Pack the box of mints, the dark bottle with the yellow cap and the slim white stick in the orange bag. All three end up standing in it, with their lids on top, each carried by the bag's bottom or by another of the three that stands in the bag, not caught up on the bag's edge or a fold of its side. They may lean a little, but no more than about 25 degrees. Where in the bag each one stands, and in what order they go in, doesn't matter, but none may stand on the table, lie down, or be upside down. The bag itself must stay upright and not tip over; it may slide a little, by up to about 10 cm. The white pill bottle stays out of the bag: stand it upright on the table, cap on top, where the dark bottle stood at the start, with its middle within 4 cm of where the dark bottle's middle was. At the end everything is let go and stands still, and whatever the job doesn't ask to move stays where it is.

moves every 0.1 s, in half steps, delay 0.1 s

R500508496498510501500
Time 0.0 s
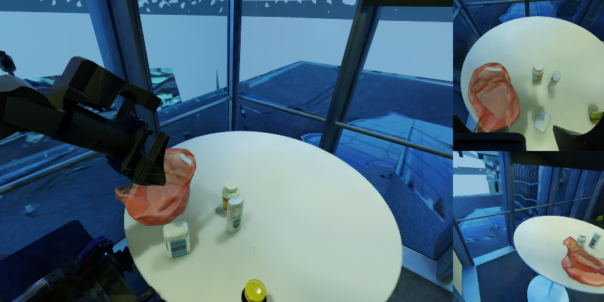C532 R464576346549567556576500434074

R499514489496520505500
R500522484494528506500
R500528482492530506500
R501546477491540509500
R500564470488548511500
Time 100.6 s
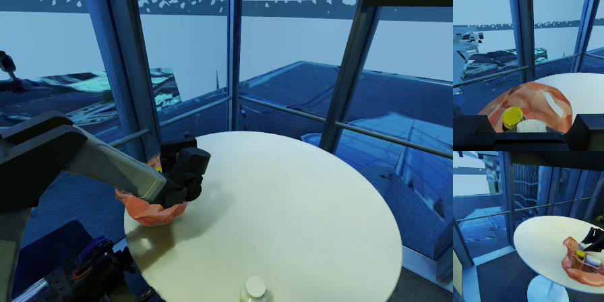C532 R463610393461518590592501540040

hold
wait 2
R501502502500500500517
R501502502500500500517
R501500502500500500516
R500500500
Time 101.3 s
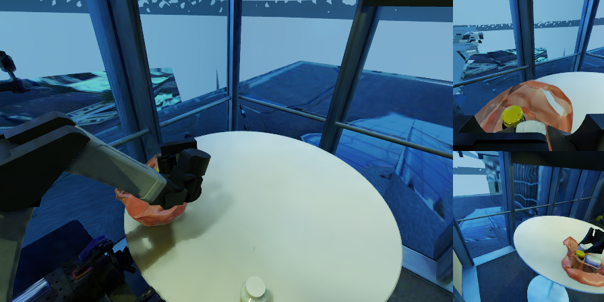C532 R463610393461518590592501540056

hold
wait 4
R503470501504500495500
R504442503507500492500
R507426505510500488519
R513408511514500484519
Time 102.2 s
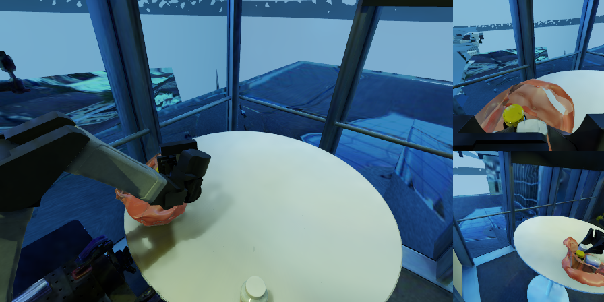C532 R462611392460519590592504540066

R522364504514502479508
R527336490507506476500
R526356493511506474500
R534356482504508466500
R535372459488514468500
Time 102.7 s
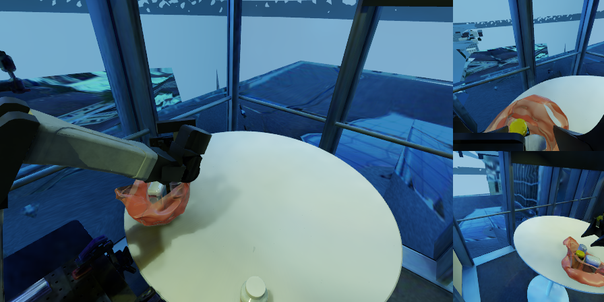C532 R462595391461523589592504539075

R545382444479518461500
R560380443481518451500
R560408459487514455500
R554442474493510461500
R542472480494508472500
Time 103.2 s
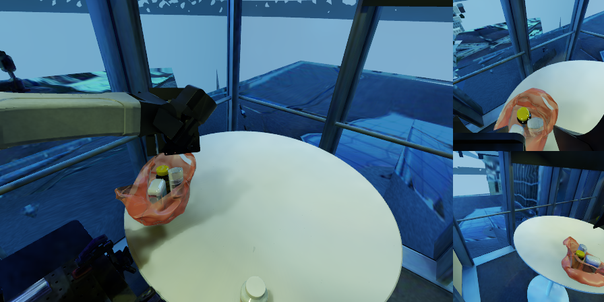C532 R467580381471546584595503531075

R533484480491508480500
R531484481492506484500
R532486483492506486500
R532488488493506488500
R527492490497504490500
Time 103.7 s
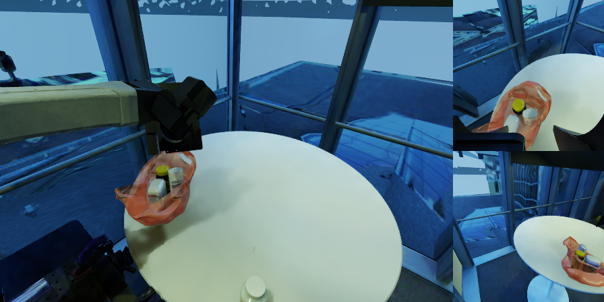C532 R469580378476553581596501528075

R522490495500504491500
R520488496502502492500
R519486497502502492500
R517486498502502492500
R514488497502502495500
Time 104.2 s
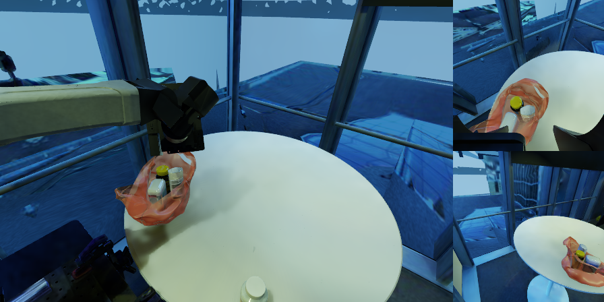C532 R471580378478555581596499527075

R508492498
R504496498
hold
hold
hold
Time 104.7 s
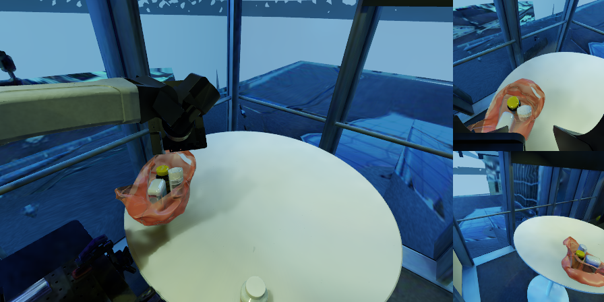C532 R472579377479555581596497527075

hold
hold
hold
hold
hold
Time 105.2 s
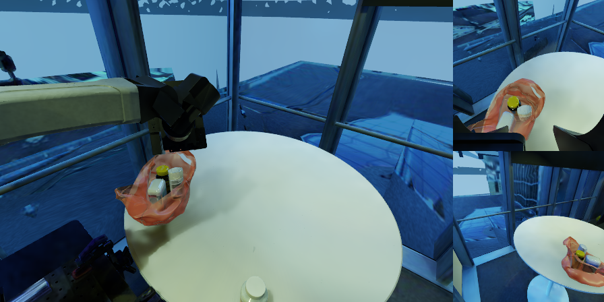C532 R472579377479555581596497527075

hold
hold
hold
hold
hold
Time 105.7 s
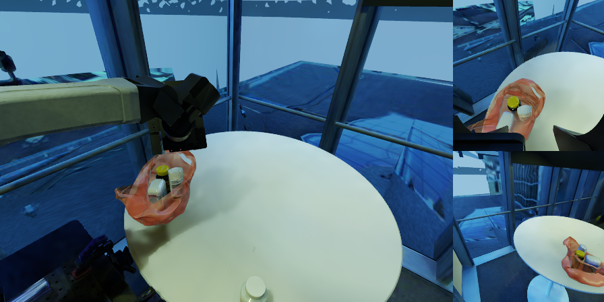C532 R472579377479555581596497527075

done
